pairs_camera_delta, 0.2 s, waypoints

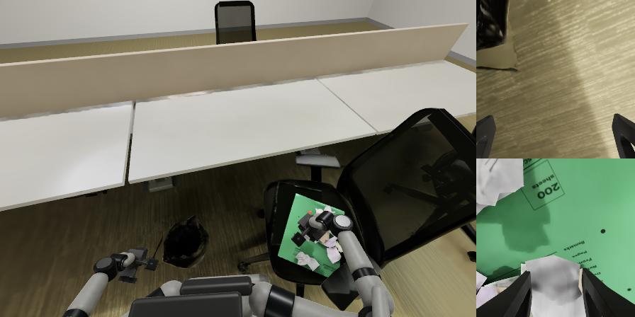R 307 339 910, 0 67 74, -62 -58 53, 37. L -441 492 919, 1 68 73, -11 73 -68, 89. Camera 1466, 0 -68 -73

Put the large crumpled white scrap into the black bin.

R: position x=-9 y=-7 z=+6 rotation rx=+0.0 ry=+0.1 rz=+0.1 grip=-37 | L: position x=+0 y=+0 z=+0 rotation rx=+0.0 ry=+0.0 rz=-0.1
